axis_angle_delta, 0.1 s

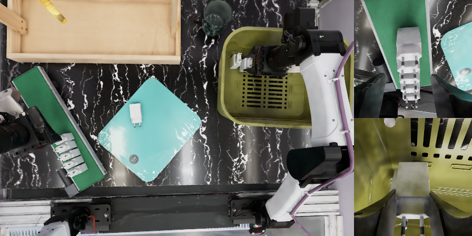R 493 -265 82, 10 7 -99, -99 5 -10, 36. L 267 341 156, 12 1 -99, 38 -93 4, 56. Camera 313 0 741, 1 -4 -100, -2 -100 4

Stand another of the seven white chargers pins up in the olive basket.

right position: 0.6 -0.4 -0.2; rotation: 0.50 -0.36 -0.79 1.6; gripper: 2.5
